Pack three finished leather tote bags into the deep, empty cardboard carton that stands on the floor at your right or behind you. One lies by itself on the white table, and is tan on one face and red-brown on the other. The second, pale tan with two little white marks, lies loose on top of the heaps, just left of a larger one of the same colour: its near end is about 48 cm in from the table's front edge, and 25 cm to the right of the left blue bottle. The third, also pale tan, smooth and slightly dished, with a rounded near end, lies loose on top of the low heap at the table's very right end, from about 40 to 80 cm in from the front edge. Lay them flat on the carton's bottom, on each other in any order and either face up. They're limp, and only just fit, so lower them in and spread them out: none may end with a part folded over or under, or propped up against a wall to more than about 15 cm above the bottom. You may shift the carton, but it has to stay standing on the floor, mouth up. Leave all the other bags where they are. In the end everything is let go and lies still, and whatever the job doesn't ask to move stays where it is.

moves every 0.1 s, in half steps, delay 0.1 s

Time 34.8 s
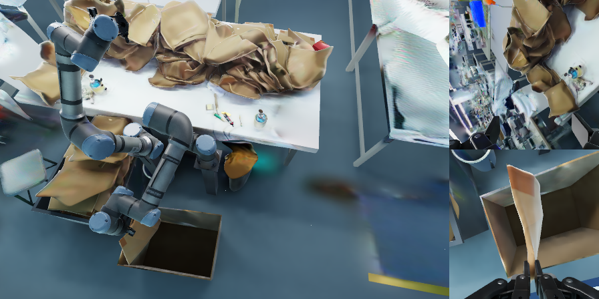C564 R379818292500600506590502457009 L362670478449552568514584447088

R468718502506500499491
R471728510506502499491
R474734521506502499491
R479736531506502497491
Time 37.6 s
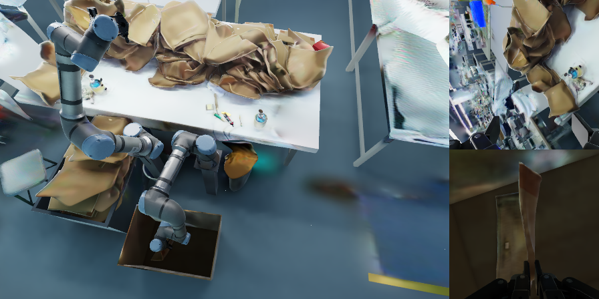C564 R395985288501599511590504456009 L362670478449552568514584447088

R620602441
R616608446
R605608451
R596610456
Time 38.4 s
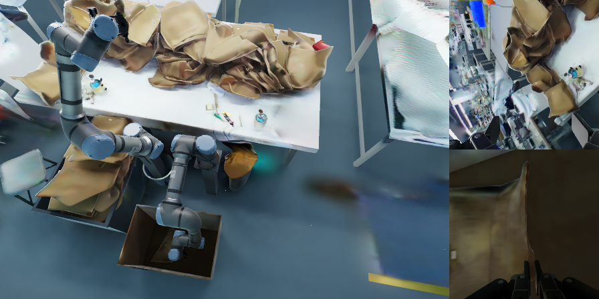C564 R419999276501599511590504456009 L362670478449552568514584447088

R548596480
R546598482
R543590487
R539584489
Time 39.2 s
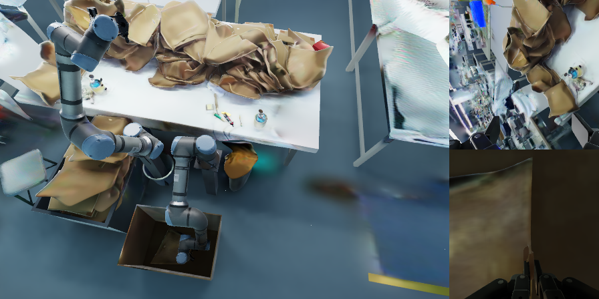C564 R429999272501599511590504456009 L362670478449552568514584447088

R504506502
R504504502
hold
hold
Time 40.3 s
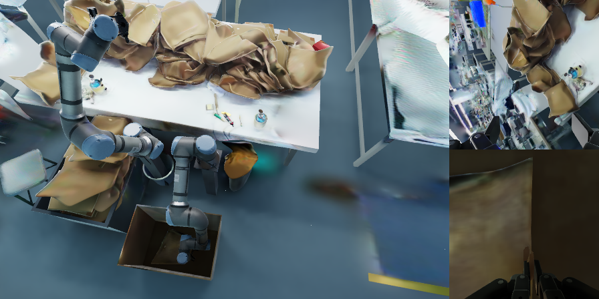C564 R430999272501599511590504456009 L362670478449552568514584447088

R498498498500500500536
R498498498500500500529
R498498498500500500514
hold
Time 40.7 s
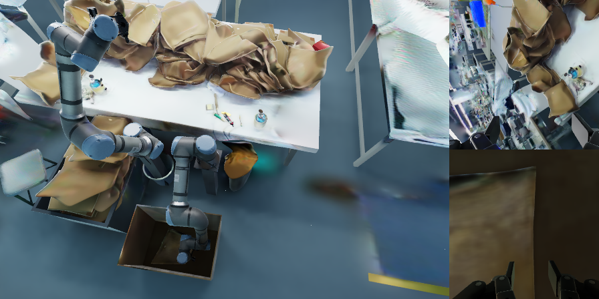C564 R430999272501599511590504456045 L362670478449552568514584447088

hold
hold
hold
hold
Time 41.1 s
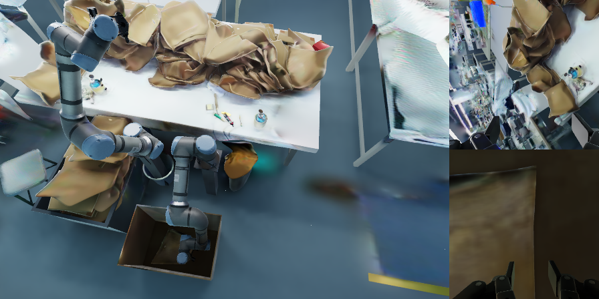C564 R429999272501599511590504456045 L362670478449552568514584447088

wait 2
R503482496
R505462493
R509424493
R513392492
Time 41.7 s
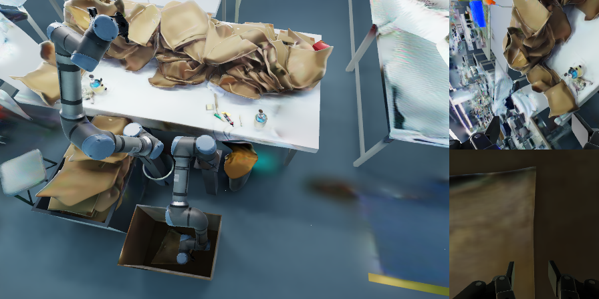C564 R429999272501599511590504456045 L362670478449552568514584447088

R511362493
R509344491
R500318486498500500500
R492300483
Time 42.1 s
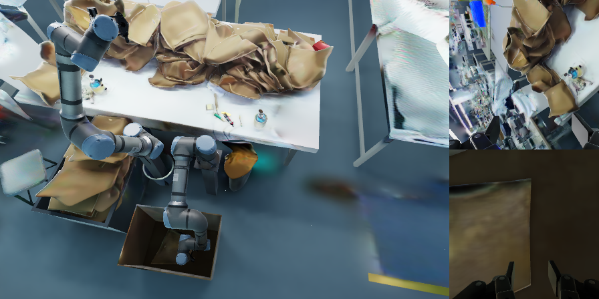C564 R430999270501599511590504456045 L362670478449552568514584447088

R486282486496500500500
R481272490
R478268503494500501500
R478266515
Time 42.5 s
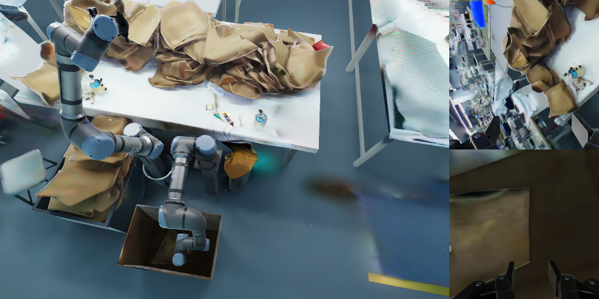C564 R429988268501599510590504456045 L362670478449552568514584447088

R479266531
R481268545494500501500
R482270554
R483272558
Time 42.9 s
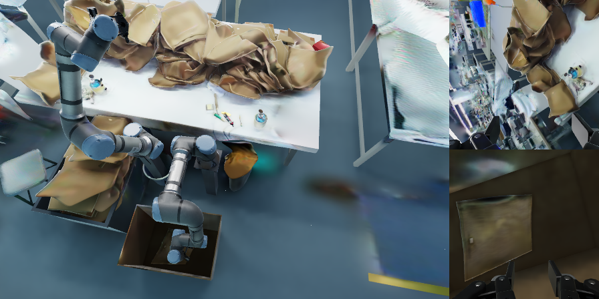C564 R427960271501600508590503456045 L362670478449552568514584447088

R484272554494500501500
R484272550
R485272540
R486270532496500500500
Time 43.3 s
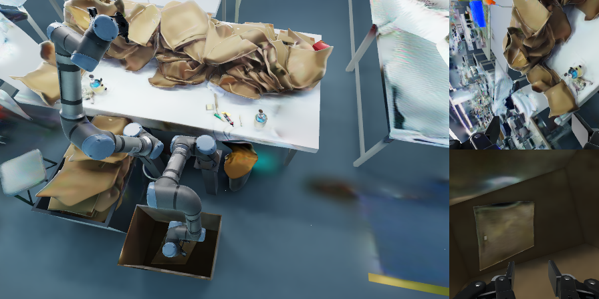C564 R425933276501600506590502456045 L362670478449552568514584447088

R487270524496500500500
R488268520494500501500
R488266522
R489266527494500503500
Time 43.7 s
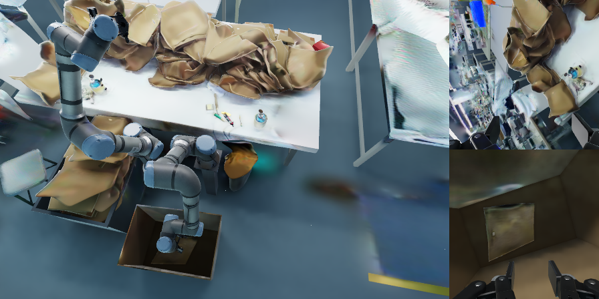C564 R423905279501600504590501456045 L362670478449552568514584447088

R490274535
R493282543496500502500
R495320543
R497356541496500500500
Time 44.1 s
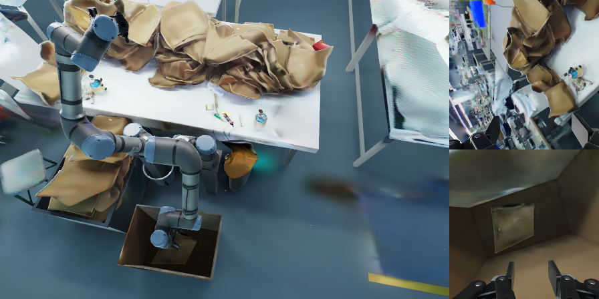C564 R422877282500600502590501456045 L362670478449552568514584447088

R498404530
R499444522
R500470514
R499488508
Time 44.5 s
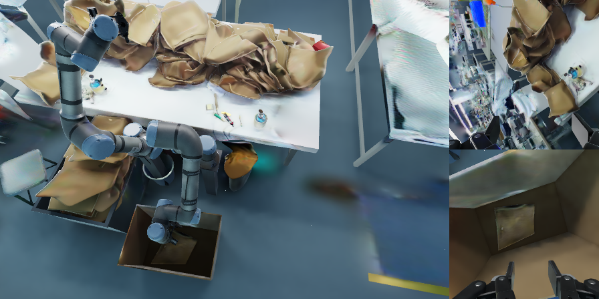C564 R422863286499600500590501456045 L362670478449552568514584447088

R500496504
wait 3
R517496506502502500500
R536490512502504502500
R579474525506508503514
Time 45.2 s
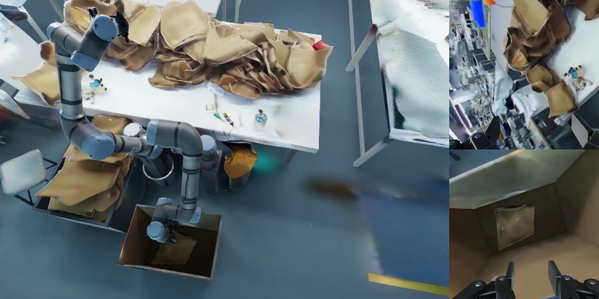C564 R422862287500600500590500456045 L362670478449552568514584447088

R619462536509512505514
R657448548511516507525
R682440555511518507525
R699436561513520507521
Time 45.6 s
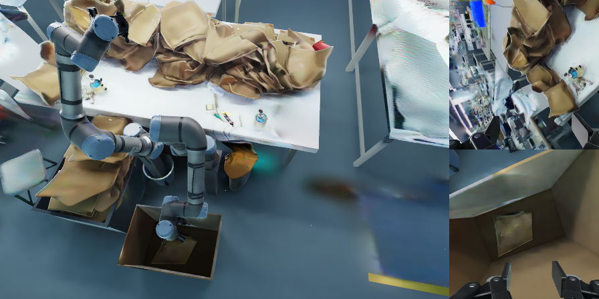C564 R435858291498600504587503452056 L362670478449552568514584447088

R707434566513520509516
R711432567513520509509
R712432569513520509505
R712430571513520509500
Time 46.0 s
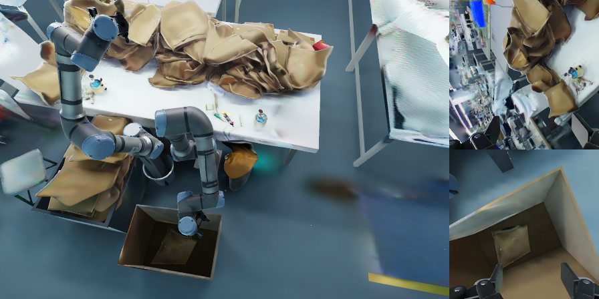C564 R459850298496599509583509445073 L362670478449552568514584447088

R714430573513520509500
R714430575515520508500
R714428575513520509500
R711428580513520509500
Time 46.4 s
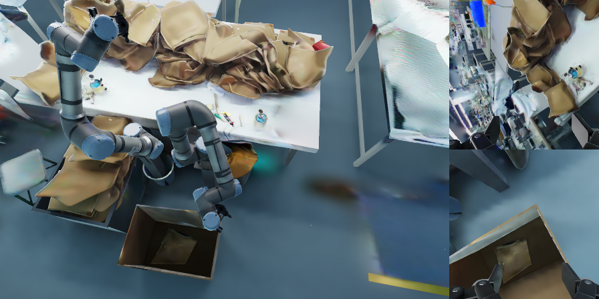C564 R485842307494599516578515439074 L362670478449552568514584447088

R710428586513522509500
R704426593513522509500
R703426599513522509500
R696426610513522509500
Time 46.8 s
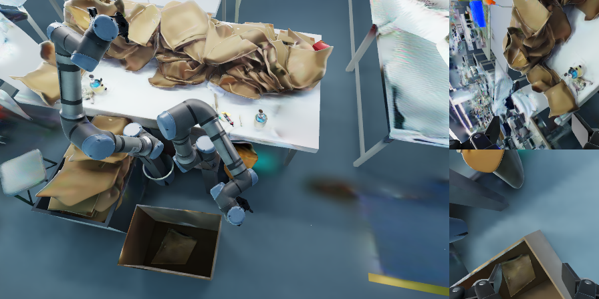C564 R510833317492597522571521433074 L362670478449552568514584447088

R691426616513520507500
R683426629515520506500
R676428638515520506500
R667428649515520508500
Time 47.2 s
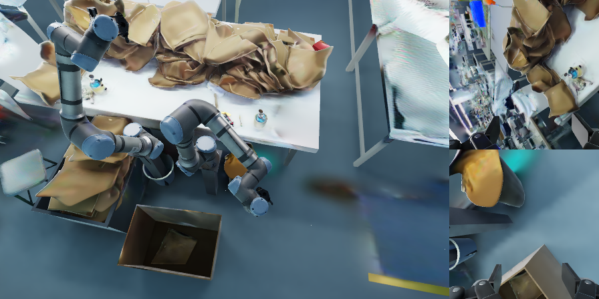C564 R533825330491595528564527428074 L362670478449552568514584447088

R660428658513520509500
R651430667513522509500
R644432676513522509500
R633436684513522509500
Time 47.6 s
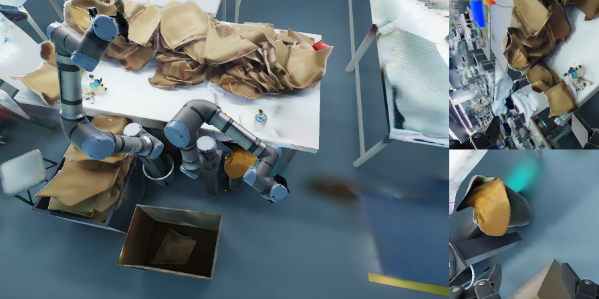C564 R552816349491593535557534425074 L362670478449552568514584447088

R625438691515522508500
R620444697515520508500
R615448702515520506500
R611456706515520506500
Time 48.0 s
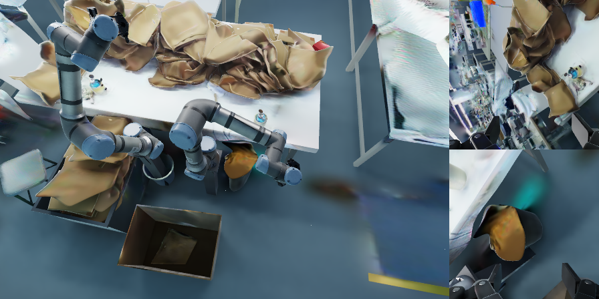C564 R568809371491591541548540422074 L362670478449552568514584447088

R608464711513522507500
R606472713513522507500
R602478715515522508500
R600486718515522508500
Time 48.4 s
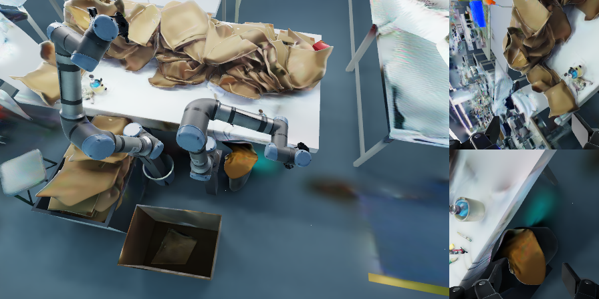C564 R581805396493588547540546421074 L362670478449552568514584447088

R598492718515522508500
R599498720515520508500
R599502720515520508500
R599506720515520508500
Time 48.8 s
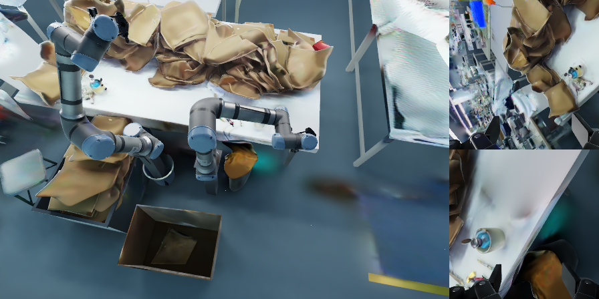C564 R593803422494585553531552420074 L362670478449552568514584447088

R601506720515522508500
R601508720515522508500
R601508720515522508500
R599508722515522508500
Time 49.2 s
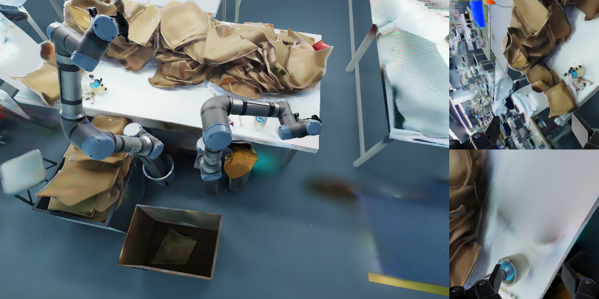C564 R605804448496581558522558421074 L362670478449552568514584447088

R599510722515522508500
R599510722515522508500
R599510722515522508500
R599510722515522508500
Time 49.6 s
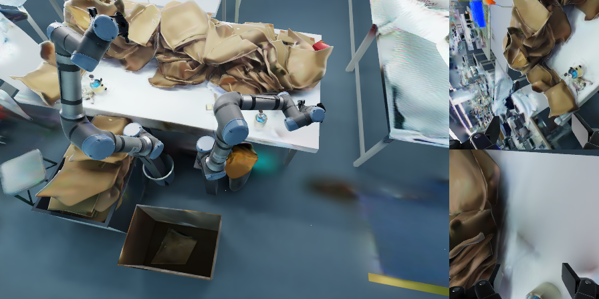C564 R617805474499577563513563423074 L362670478449552568514584447088

R599510722515522508500
R599510722515520506500
R599510722515520506500
R596510714515520506500
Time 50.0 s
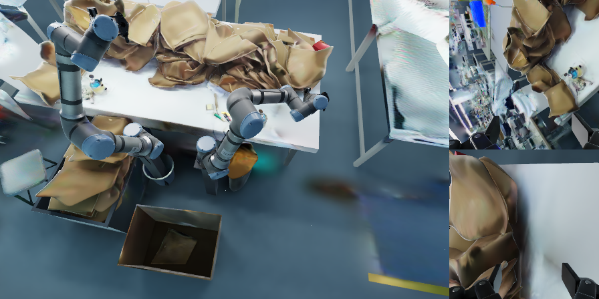C564 R629807500503573568503568427074 L362670478449552568514584447088

R593510706515520506500
R577508672513518507500
R563508640509514505500
R541506594506510503500
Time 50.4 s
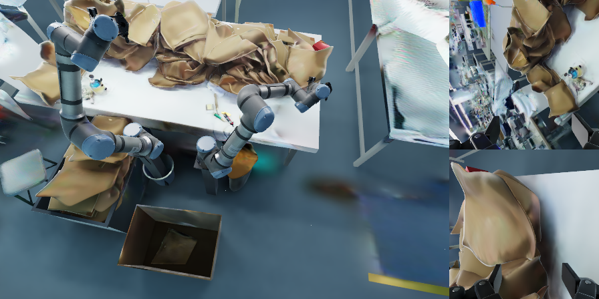C564 R640807523506569572496572431074 L362670478449552568514584447088

R525504559504506502500
R514504533
R508502517
R503502510
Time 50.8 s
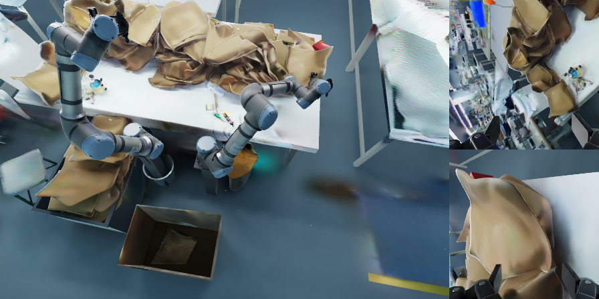C564 R644808532508568573493573433074 L362670478449552568514584447088

R503502508
R503502506
hold
hold
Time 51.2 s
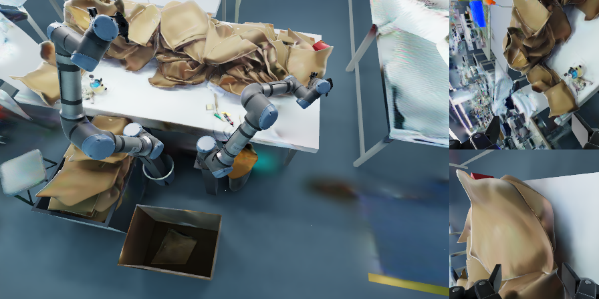C564 R644808533508568573493574433074 L362670478449552568514584447088

hold
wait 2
R503518508506502499500
R508538515514506498500
R520578532528514495500
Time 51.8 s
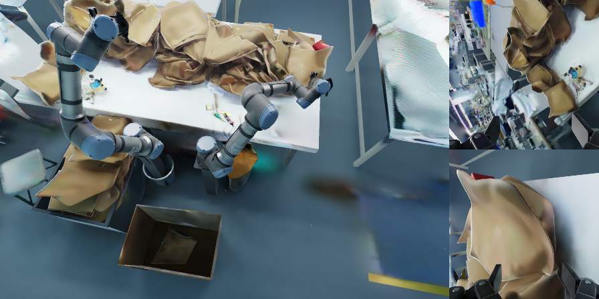C564 R644809534509567574493574433074 L362670478449552568514584447088

R528612547539520493500
R533630560547522492500
R534640568549522492500
R529622571539518493500
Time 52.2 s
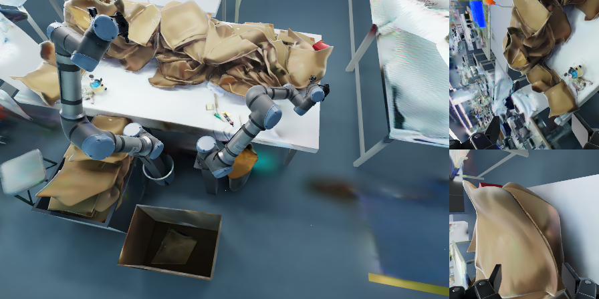C564 R648820539516556581491583445074 L362670478449552568514584447088

R525600572530514494500
R521576574520508498500
R521560576512504499500
R519548574506502499500
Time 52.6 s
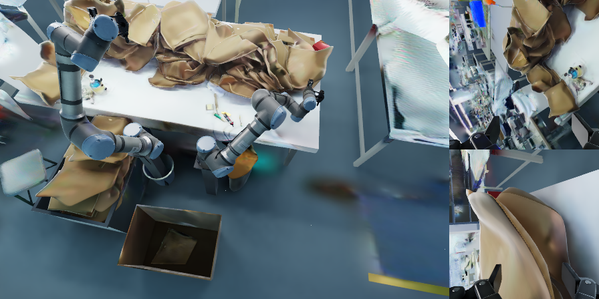C564 R652833548523544587489590458074 L362670478449552568514584447088

R519540572
R514528553
R510518535
R504512520
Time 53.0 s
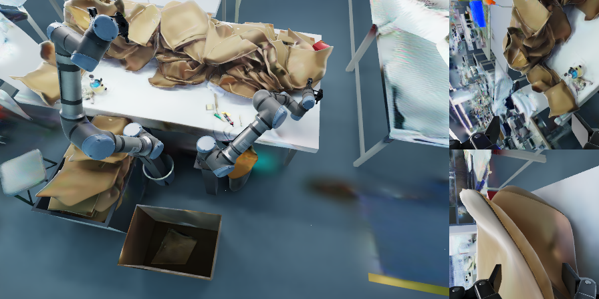C564 R654838556523542588490591460074 L362670478449552568514584447088

R503508510
R500504504
hold
hold
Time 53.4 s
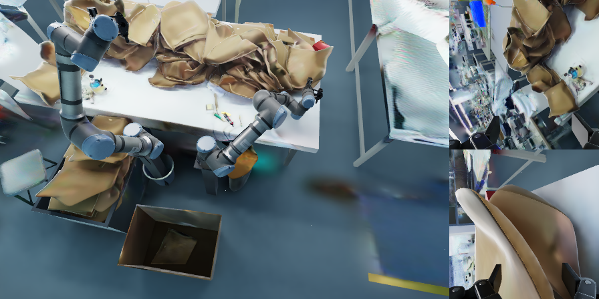C564 R654839558523542588490591460074 L362670478449552568514584447088

R498498496
R498498496
R498498496
R500496498
R500496498
R502496500
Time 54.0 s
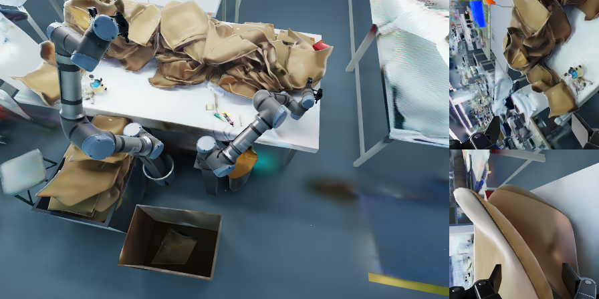C564 R654839558523542588489591459075 L362670478449552568514584447088

hold
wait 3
R500500500
R500504500
R500508500
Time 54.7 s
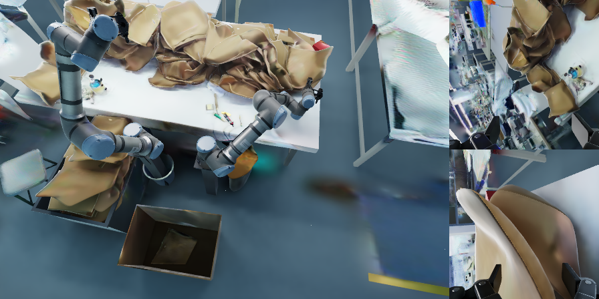C564 R654839558523542588490591460075 L362670478449552568514584447088

R500510500
R500512500
R498514500
R498514500
R498514500
R498512500
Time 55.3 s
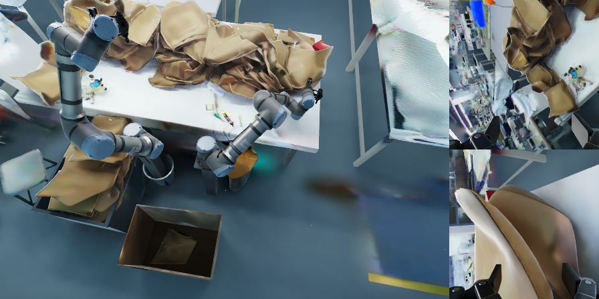C564 R654839558523541588490591460075 L362670478449552568514584447088

R498514500
R500500500
hold
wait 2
R496502486
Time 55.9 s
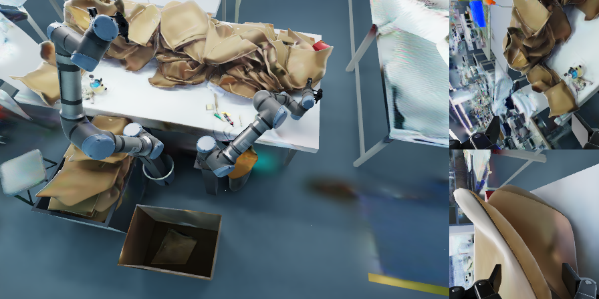C564 R654840558523542588490591460075 L362670478449552568514584447088

R493506475
R489510459
R486512447
R483514440
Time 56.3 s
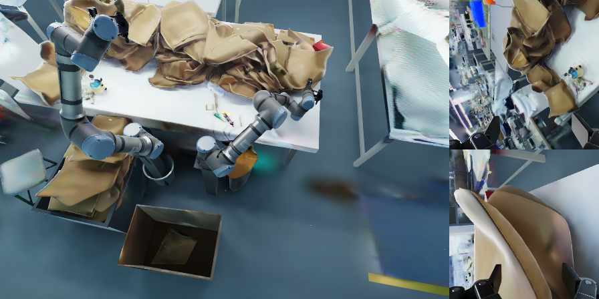C564 R654840555523542588490591460075 L362670478449552568514584447088

R480514436
R480514436
R483516438
R486506453500500500487
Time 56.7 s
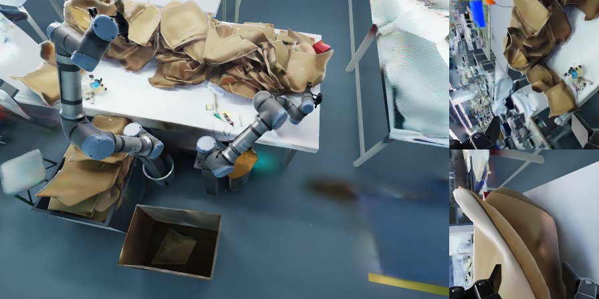C564 R652841548523542588490591460075 L362670478449552568514584447088

R490496469500500500487
R494486483500500500475
R497480490500500500475
R498478496500500500470
